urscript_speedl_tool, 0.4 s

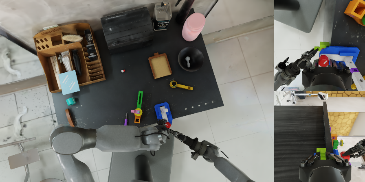R 189 1200 -88, -87 0 50, -2 -100 -3, 18. L 179 1119 -59, 36 92 14, -30 -3 95, 40. Camera 1150, 1 99 12, 100 -1 0

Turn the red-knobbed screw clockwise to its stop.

speedl(in_tool([0.000, 0.000, 0.000, 0.00, 0.00, 0.00]), a=5) # right
rq_move(244) # right
speedl(in_tool([-0.003, 0.000, 0.000, 0.01, 0.00, 0.02]), a=5) # left
rq_move(194) # left
